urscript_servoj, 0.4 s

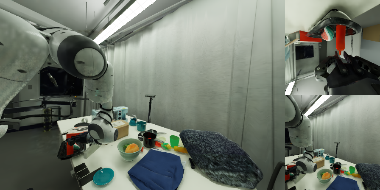R joints -30 36 49 -139 58 119 -153, 279 357 113, -51 83 -21, -85 -53 0, 31. Camera 178 -393 449, 73 68 -4, 69 -73 3
servoj([-0.5253, 0.6209, 0.8484, -2.4212, 1.0086, 2.0725, -2.6702])
rq_move(166)

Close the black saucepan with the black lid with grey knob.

servoj([-0.5770, 0.5073, 0.8545, -2.4191, 0.9970, 1.9844, -2.5597])
rq_move(169)
